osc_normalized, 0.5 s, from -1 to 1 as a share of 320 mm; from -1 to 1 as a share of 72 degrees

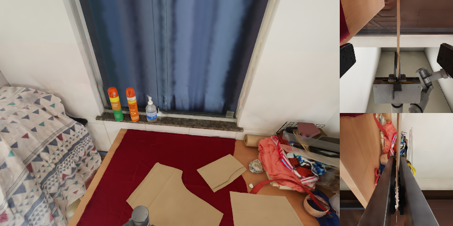R 30 -310 115, 88 -48 0, 0 0 100, 1. L 161 -180 113, -37 -93 0, 0 0 100, 94. Base. Camera 55 -2 829, 79 0 -61, 0 -100 -1

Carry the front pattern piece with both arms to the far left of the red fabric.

[0.000, 0.000, 0.000, 0.000, 0.000, 0.000, 1.00, -0.037, -0.076, 0.005, -0.001, 0.002, 0.007, 0.00, 0.000, 0.000, 0.000]
